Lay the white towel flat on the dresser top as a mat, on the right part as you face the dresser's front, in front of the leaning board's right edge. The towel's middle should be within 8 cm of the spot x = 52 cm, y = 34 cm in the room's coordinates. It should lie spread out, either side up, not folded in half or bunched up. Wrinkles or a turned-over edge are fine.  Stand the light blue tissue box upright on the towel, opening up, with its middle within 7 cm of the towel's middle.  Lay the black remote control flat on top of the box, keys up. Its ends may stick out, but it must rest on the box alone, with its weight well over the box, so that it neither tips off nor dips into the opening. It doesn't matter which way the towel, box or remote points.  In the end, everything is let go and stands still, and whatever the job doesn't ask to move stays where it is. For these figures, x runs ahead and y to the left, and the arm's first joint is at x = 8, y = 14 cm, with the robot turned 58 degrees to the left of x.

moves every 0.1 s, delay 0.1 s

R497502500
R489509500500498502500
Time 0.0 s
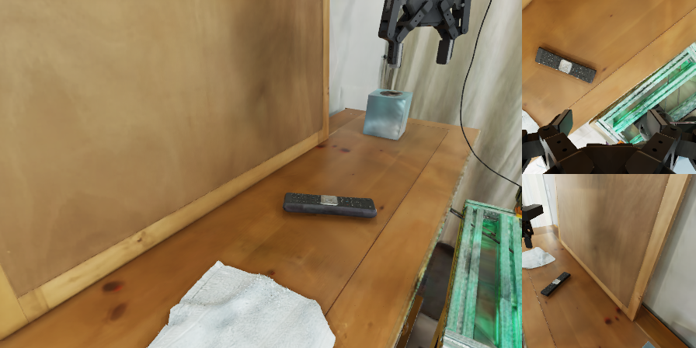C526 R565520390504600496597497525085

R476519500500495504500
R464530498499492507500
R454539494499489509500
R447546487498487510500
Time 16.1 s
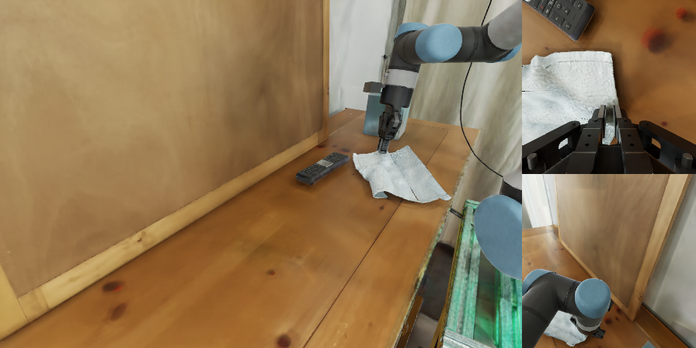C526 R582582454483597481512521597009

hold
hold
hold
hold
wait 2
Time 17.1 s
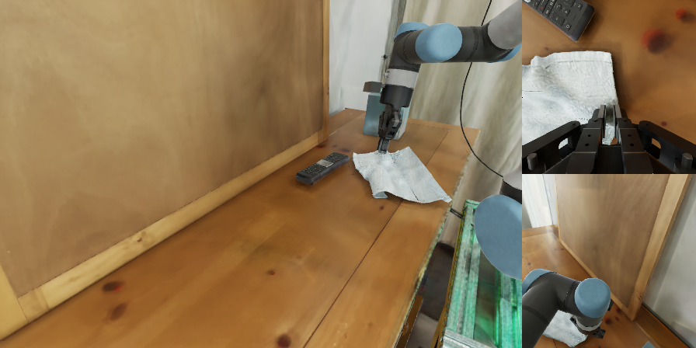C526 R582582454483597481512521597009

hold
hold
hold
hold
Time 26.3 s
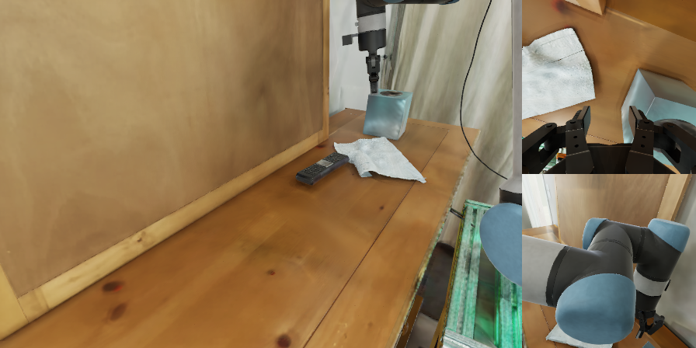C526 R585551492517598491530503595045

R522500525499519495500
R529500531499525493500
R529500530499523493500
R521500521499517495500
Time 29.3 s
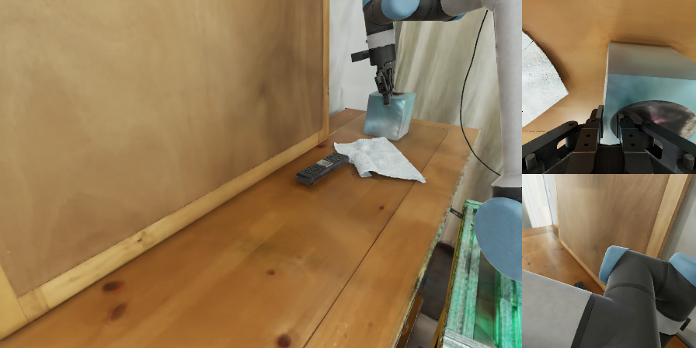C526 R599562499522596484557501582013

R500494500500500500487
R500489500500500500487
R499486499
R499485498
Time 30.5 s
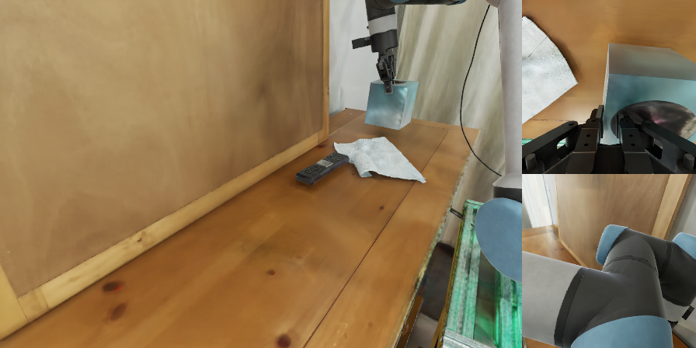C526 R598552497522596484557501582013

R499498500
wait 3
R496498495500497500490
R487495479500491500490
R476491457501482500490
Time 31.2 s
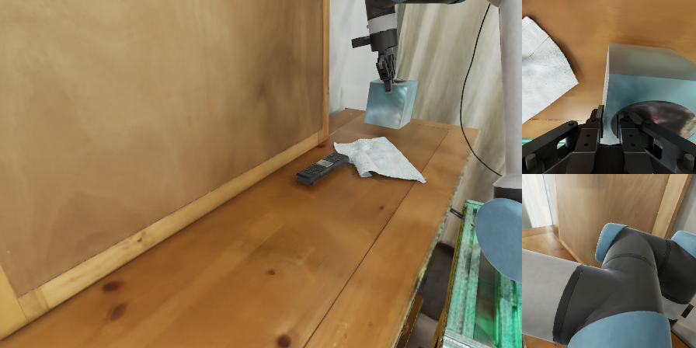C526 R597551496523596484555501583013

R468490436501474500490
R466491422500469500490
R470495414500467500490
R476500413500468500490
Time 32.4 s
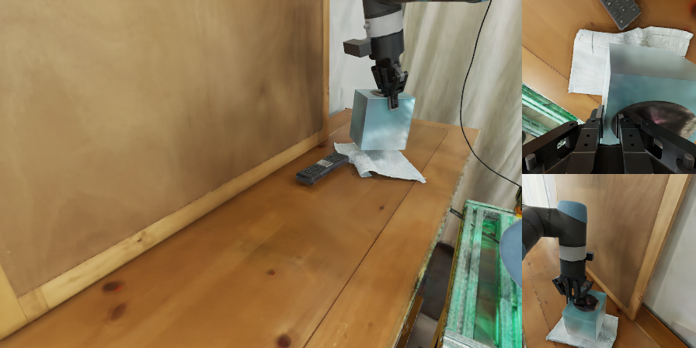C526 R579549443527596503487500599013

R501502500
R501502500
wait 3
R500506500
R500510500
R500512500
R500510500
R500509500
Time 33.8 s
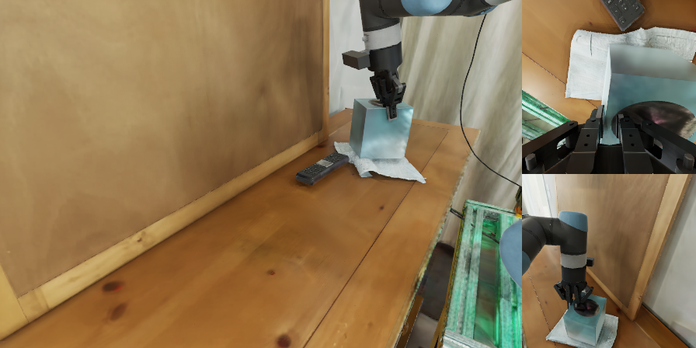C526 R579555443527596503487500599018

R500500500500500500520
R499495500500500500507
R497489499
R496485499
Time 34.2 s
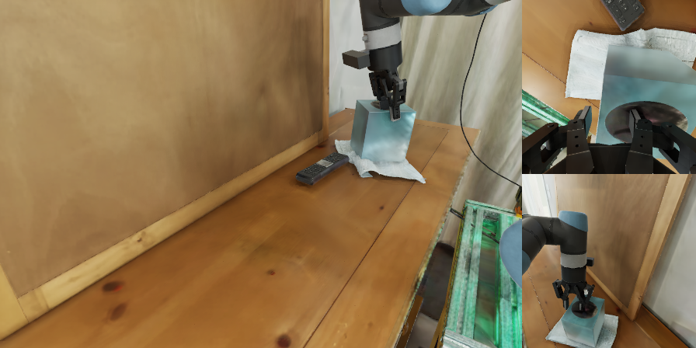C526 R579554443527596503487500599042

R495484499
R494485498
R493484497
R492485496500500500511
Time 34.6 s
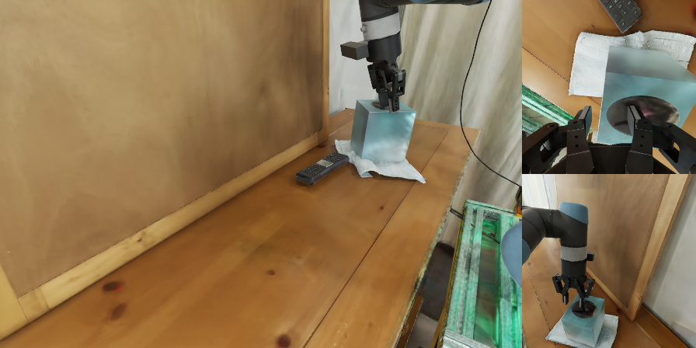C526 R577550442528596503487501599042

R491485496500500500511
R490487495501500500519
R490487494501499501509
R490488494501499501516
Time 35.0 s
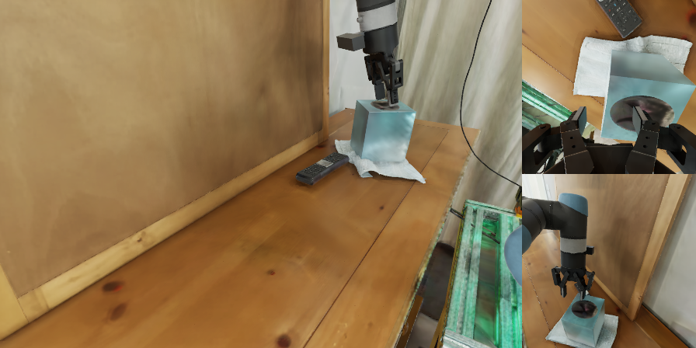C526 R574545440528596503487500599061

R490487494500500501509
R489487494500500500516
R489487494500500500509
R493492496500500500508
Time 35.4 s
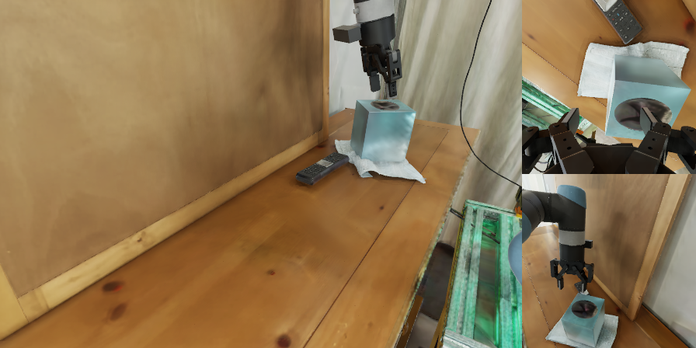C526 R571541438528596503487500599074

R497496498
hold
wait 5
R495506501499497501500
R483521502497490504500
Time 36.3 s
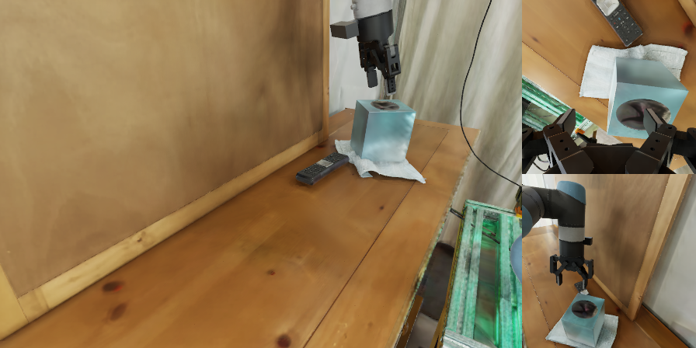C526 R570540438527596503487501599078

R467541502495481507500
R454558499493473510500
R448568495493468512500
R448569490493466513500
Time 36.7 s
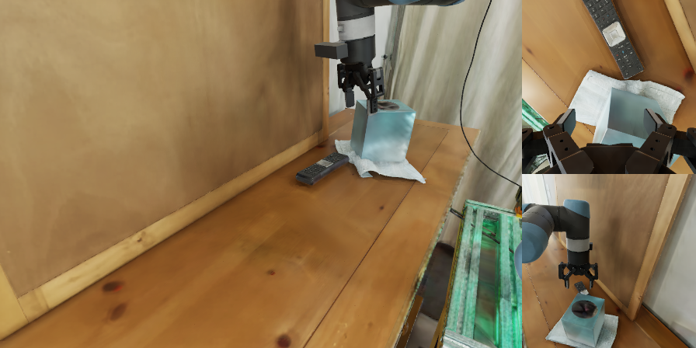C526 R557555438517599503462504592078

R453563486494468512500
R463551485496473510500
R477534488498482506500
R490516493499492503500
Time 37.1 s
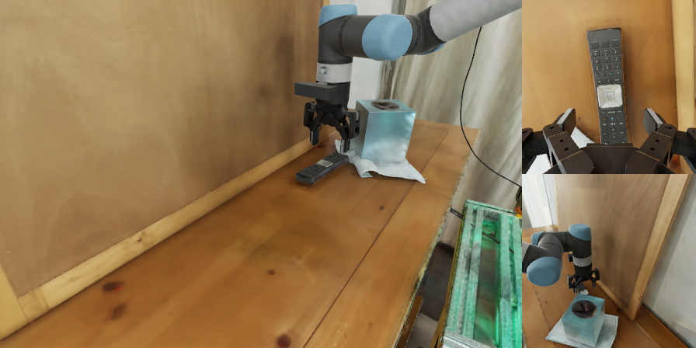C526 R540577434500600500428500570078

R498506497
R501503499
R501502499
R501502499
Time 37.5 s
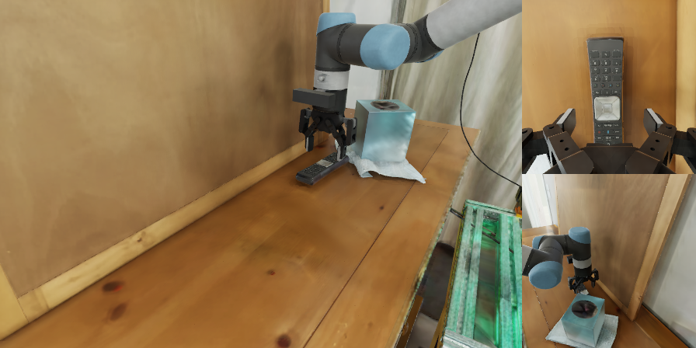C526 R539578433500600500427500568078

R501502499
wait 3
R501506500
R502511500
R502515499
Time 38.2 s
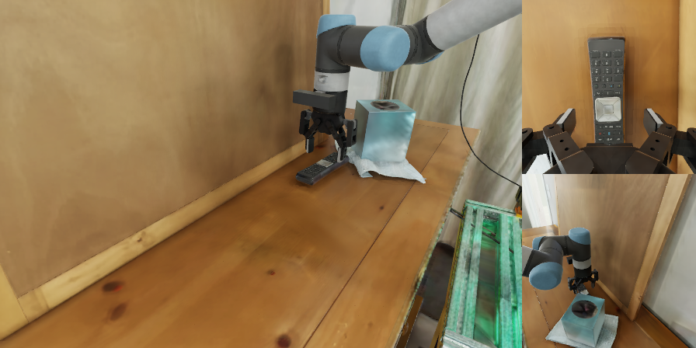C526 R539579433500600500427500568078

R502514499
R501509499
R501508500
R501508499
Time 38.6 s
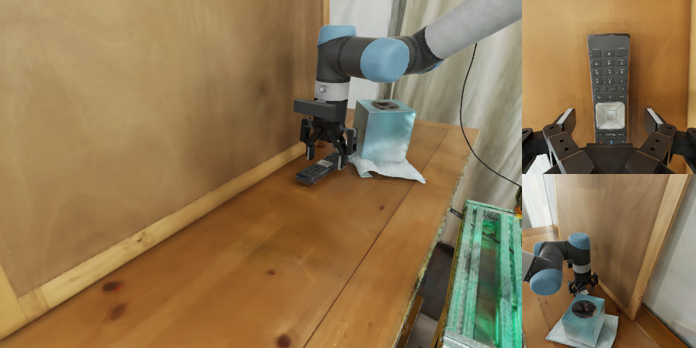C526 R540584433500600500427500568078

R501510499
R501506499500500500460
R500502500500500500460
R500500500500500500460
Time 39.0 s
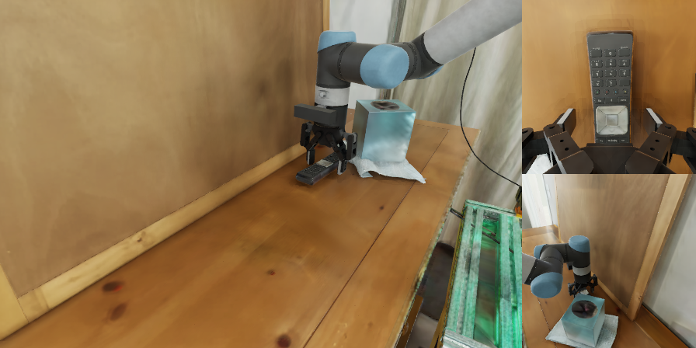C526 R540586432500600500427500568070

R500500500500500500460
R500499500500500500460
R500499500500500500460
R500494500500500500460
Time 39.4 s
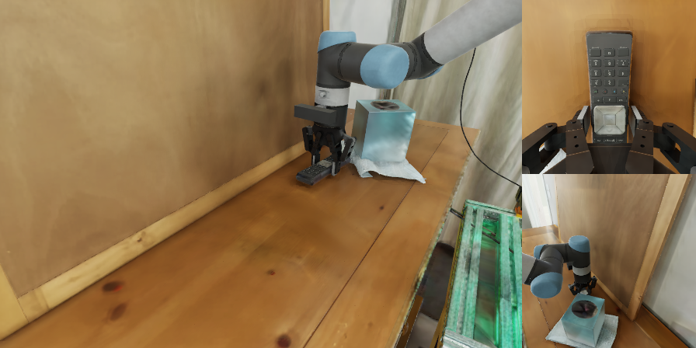C526 R540586432500600500427500568044

R500489500500500500460
R500485501
R500485501
R499484501
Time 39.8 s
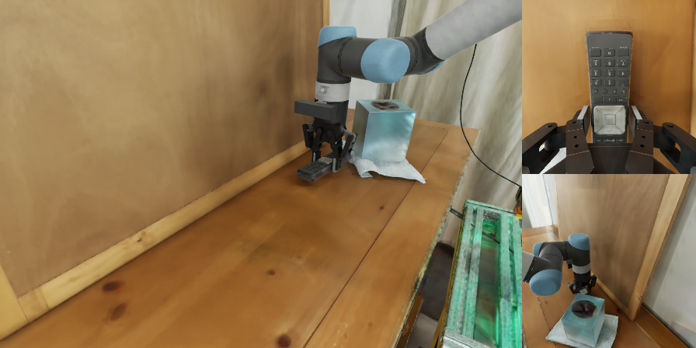C526 R540583432500600499427501568044

R499484501
R499488502
R499493501
R499496501
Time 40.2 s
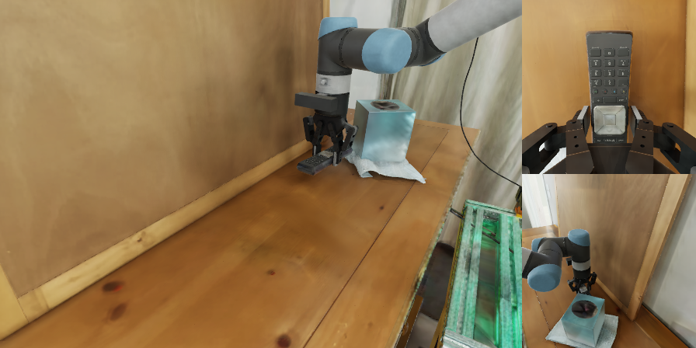C526 R540580432500600499427501568044

R499496501
R499497501
R499497501
R500497501
R500498501
hold
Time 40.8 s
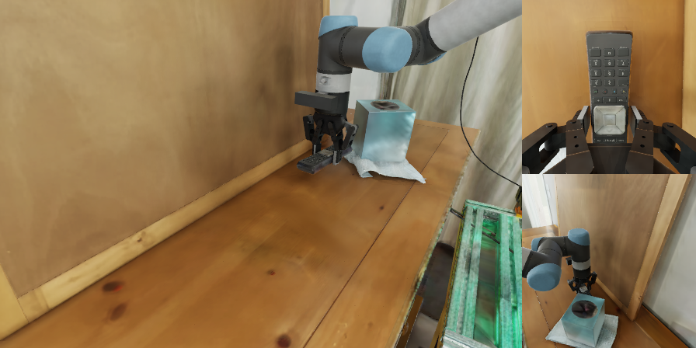C526 R540579432500600500427500568044

hold
hold
R499490502
R497464504500502500490
R497432505500503500490
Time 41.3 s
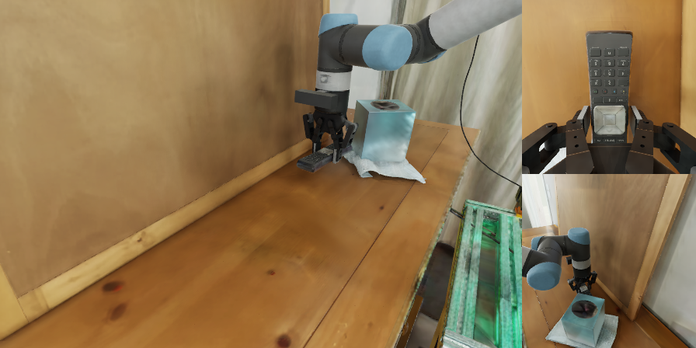C526 R540576433500600500427500569044

R499412502500505500490
R502413497500504500490
R503437495500504500490
R502470496
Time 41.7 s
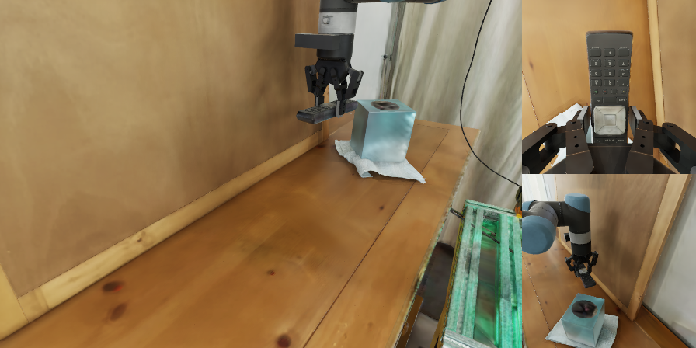C526 R540545433500600500431500573044

R501493498
hold
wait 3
R511501508500501500490
R538500528500505500490
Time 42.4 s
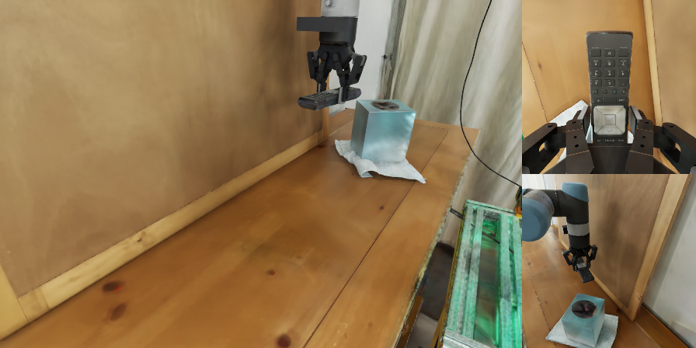C526 R541543433500600500432500573044

R572500548500511500490
R595500555500514500490
R595501546500514500490
R570500529500509500490
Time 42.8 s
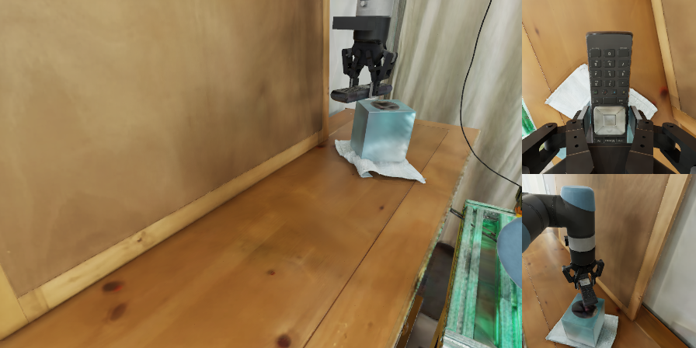C526 R571543450500600500444500583044

R534500512500504500490
R509500503
hold
hold
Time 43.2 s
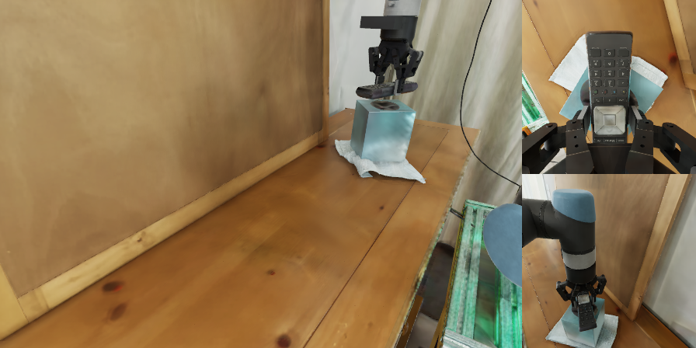C526 R579543453500600500447500585044

hold
R500505500
R500510500
R500509500
R500508500
R500508500
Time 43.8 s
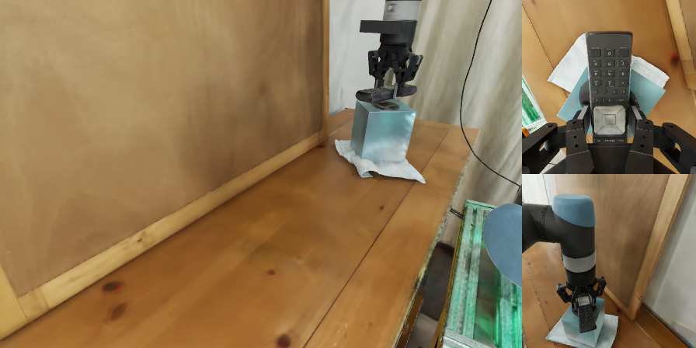C526 R579545453500600500447500585044

R500510500
R500510500
R500507500500500500530
R500504501500500500530
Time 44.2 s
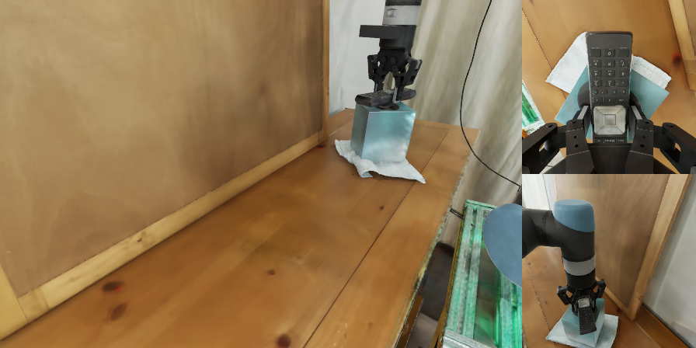C526 R579548453500600500447500585044

R500502501500500500530
R500501500500500500524
R500496500500500500511
R500491500
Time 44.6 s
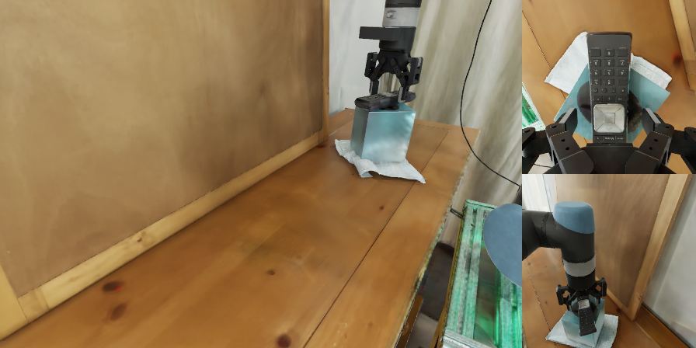C526 R579548453500600500447500585075

R500487501
R500486501
R500486500
R500485500
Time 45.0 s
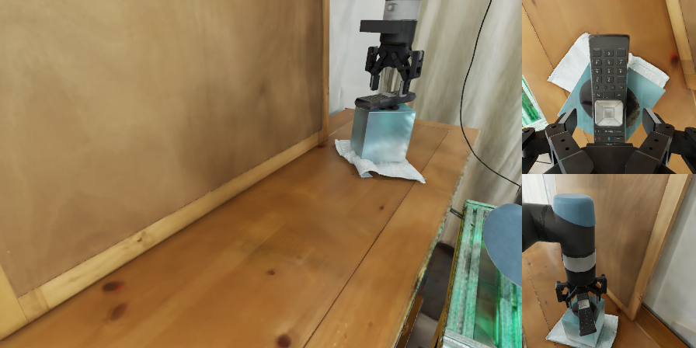C526 R579544453500600500447500585075

R500490500
R500494501
hold
hold
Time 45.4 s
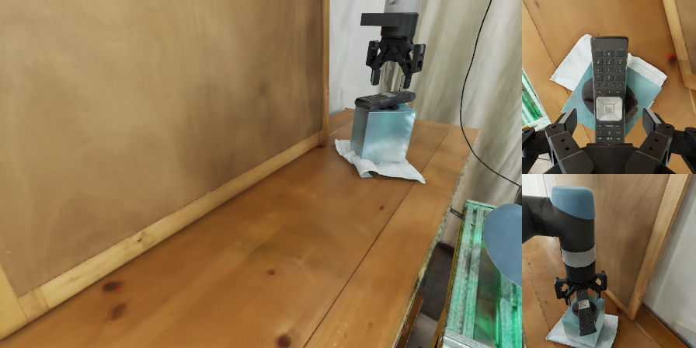C526 R579541453500600500447500585075

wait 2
R493485493
R482459477
R478448470
R486466480
R496490494
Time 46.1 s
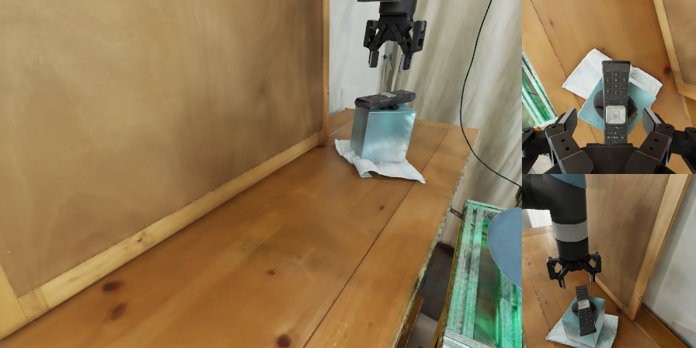C526 R574528446500600500447500585075

hold
hold
hold
hold
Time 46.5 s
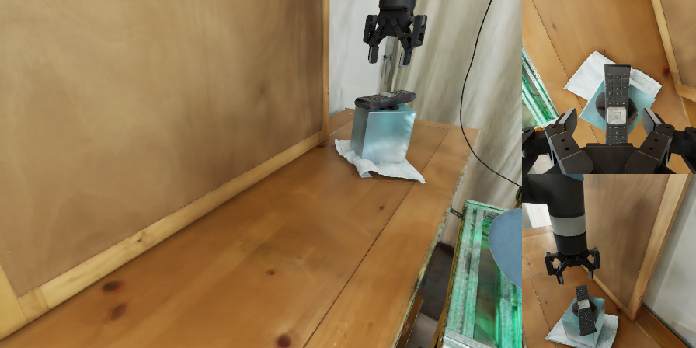C526 R573527445500600500447500585075

hold
hold
hold
hold
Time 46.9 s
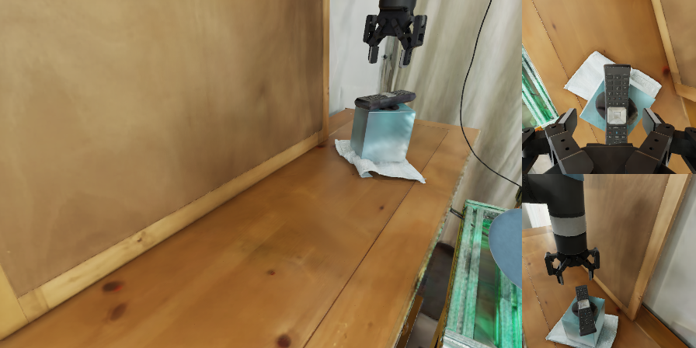C526 R573527445500600500447500585075

hold
hold
hold
hold
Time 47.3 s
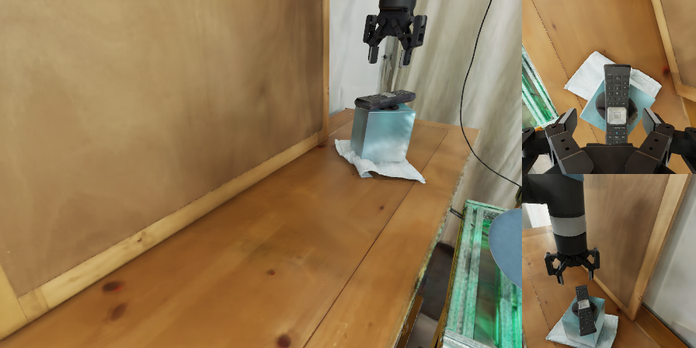C526 R573527445500600500447500585075

done
